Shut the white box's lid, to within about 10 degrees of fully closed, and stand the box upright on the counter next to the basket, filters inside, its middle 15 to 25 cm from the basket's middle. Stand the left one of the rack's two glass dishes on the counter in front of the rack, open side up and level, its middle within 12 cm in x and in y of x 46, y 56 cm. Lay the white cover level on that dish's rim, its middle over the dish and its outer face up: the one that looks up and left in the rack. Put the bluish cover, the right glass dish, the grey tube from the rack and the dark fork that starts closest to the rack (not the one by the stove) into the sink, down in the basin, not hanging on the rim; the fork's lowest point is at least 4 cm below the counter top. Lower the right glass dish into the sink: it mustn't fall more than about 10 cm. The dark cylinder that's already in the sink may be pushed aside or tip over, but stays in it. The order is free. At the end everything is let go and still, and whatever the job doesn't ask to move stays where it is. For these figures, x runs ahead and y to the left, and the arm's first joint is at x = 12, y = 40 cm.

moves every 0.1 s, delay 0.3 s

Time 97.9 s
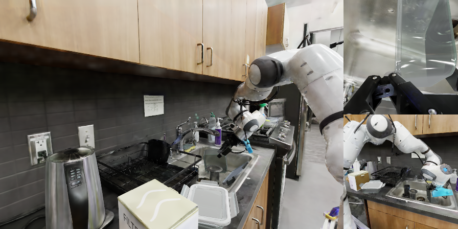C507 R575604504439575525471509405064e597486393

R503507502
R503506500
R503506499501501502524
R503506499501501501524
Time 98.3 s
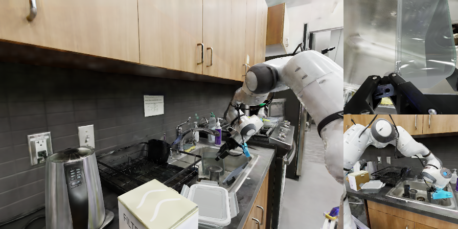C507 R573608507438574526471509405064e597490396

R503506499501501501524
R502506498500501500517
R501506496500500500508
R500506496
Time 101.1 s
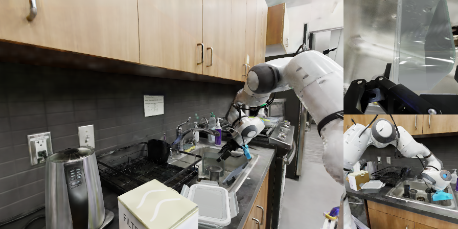C507 R575609507437573528470511405088e599489396

R542442454498498501500
R539443450497498502500
R535446450497498502500
R527455456496499502500
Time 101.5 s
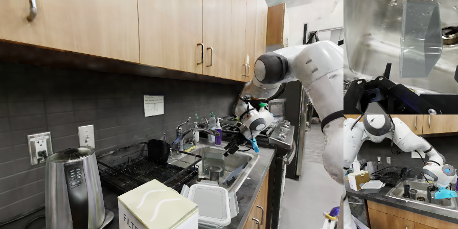C507 R586597503439573531468513406088e603481389

R521464463496499502500
R512478474496499502500
R505488484496499502500
R502496491496499501500
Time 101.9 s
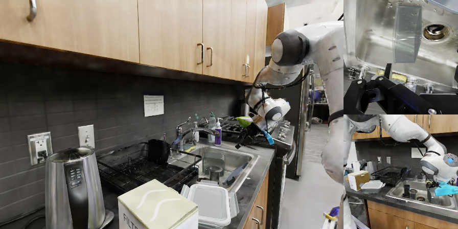C507 R598582492439573531469514406088e609470377

R501500495496499500500
R501500496496499500500
R502499497496499500500
R502498499497499501500
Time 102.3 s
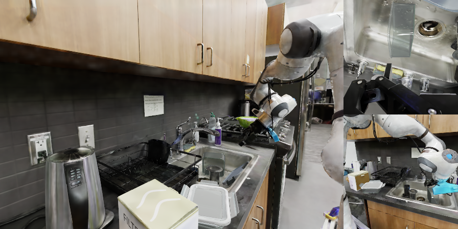C507 R599578487438572531469513406088e611467371

R502497501
R503497503
R502498504
R501499504
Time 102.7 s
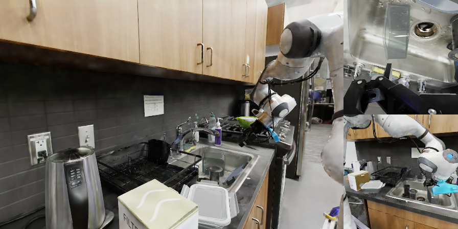C507 R599579486438573528470510405088e611467371

R500501503
R500502502
R500503501
R500503501
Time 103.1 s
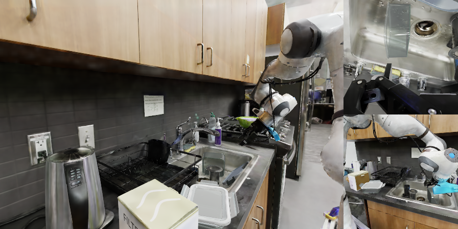C507 R600577486437572528470510405088e612467371

R500503501
R500503501
R500502501
hold
hold
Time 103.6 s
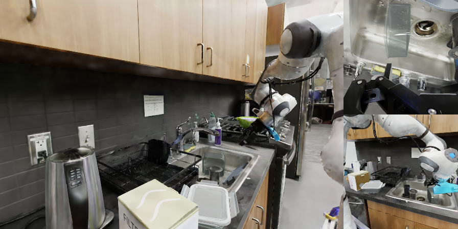C507 R600578486437573528470510405088e612467371

hold
hold
hold
hold
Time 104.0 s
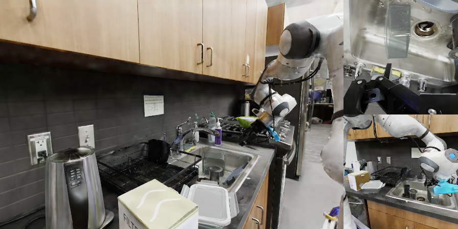C507 R600578487437573528470510405088e611467372

hold
hold
hold
hold
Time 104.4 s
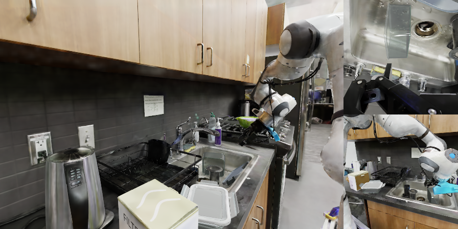C507 R600578487437573528470510405088e611467372

done
